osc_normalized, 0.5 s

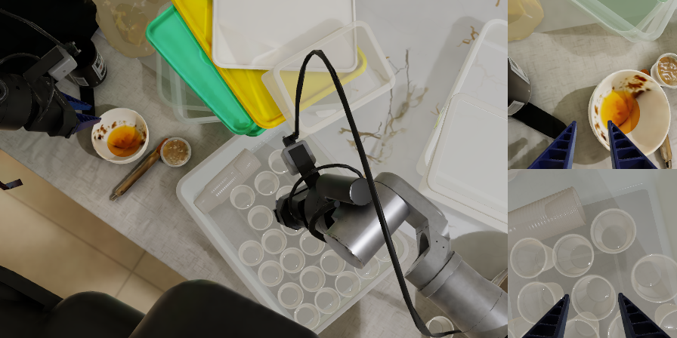R 348 8 55, 13 47 -88, 81 -56 -17, 48. L 324 391 75, 44 -41 -80, -41 -88 22, 33. Camera 147 -19 1065, 21 10 -97, 44 -90 0

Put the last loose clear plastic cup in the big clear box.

[-0.101, -0.308, 0.134, -0.061, 0.001, -0.549, 0.08, 0.000, 0.000, 0.000, 0.000, 0.000, 0.000, 0.38]
